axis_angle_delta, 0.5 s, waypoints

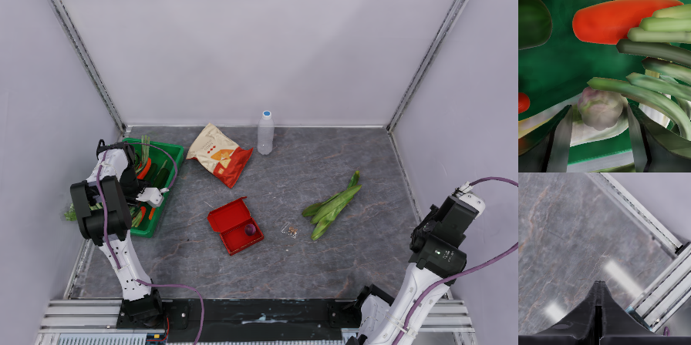R 146 -427 264, 55 -54 -64, -70 -72 0, 0. L 349 455 56, -16 10 -98, -96 21 17, 46. Camera -160 16 981, 56 -2 -83, 0 -100 2

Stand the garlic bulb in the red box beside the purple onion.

right position: 0.0 0.0 0.0; rotation: 0.47 0.13 0.87 0.4
left position: 0.0 0.0 -0.3; rotation: 0.19 0.34 -0.92 0.3; gripper: 2.2
